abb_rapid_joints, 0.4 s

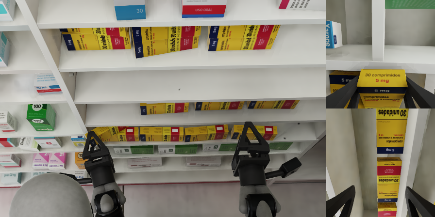R joints 37 36 -29 -109 105 -30 -31, 338 -137 -92, 99 -1 -10, -10 0 -99, 67. L joints 20 10 -8 -56 109 -12 -55, 377 243 -212, 97 26 -5, 5 2 100, 52. Camera 16 70 810, 40 -1 -92, -3 -100 0
T_ROB_R: MoveAbsJ [36.9,35.7,-28.8,-109.4,105.3,-30.3,-30.9], vmax, fine, tool0;
T_ROB_R: g_MoveTo 66.8;
T_ROB_L: MoveAbsJ [20.3,9.8,-8.0,-56.1,109.3,-11.5,-55.4], vmax, fine, tool0;
T_ROB_L: g_MoveTo 51.7;

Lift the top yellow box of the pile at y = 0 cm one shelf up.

T_ROB_R: MoveAbsJ [36.9,35.4,-28.9,-108.6,105.1,-30.3,-31.4], vmax, fine, tool0;
T_ROB_R: g_MoveTo 67.6;
T_ROB_L: MoveAbsJ [20.3,9.7,-8.0,-56.1,109.1,-11.8,-55.4], vmax, fine, tool0;
T_ROB_L: g_MoveTo 45.5;
